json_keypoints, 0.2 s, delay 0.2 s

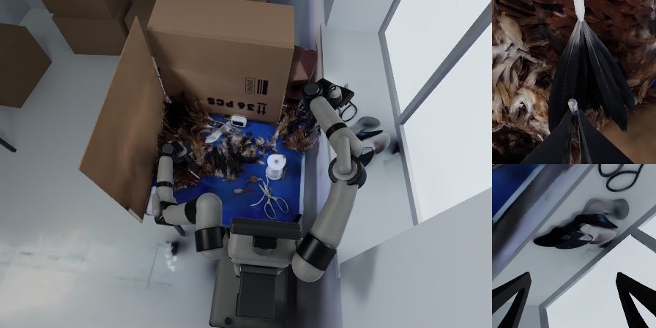R 512 -263 520, 12 -38 -92, 70 -63 35, 89. L 493 411 106, 18 21 -96, -73 69 1, 7. Camera -194 48 1392, 46 2 -89, 7 -100 1
{"right": {"points": [497.9, -217.8, 630.5, 473.8, -228.7, 501.3, 550.0, -297.4, 539.2]}, "left": {"points": [471.3, 386.3, 221.4, 483.6, 420.6, 106.3, 503.1, 402.1, 106.0]}}

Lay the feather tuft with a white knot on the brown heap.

{"right": {"points": [497.7, -217.8, 630.4, 473.7, -228.8, 501.2, 550.0, -297.4, 539.2]}, "left": {"points": [471.2, 386.7, 218.7, 473.9, 429.5, 103.6, 512.0, 393.9, 103.1]}}
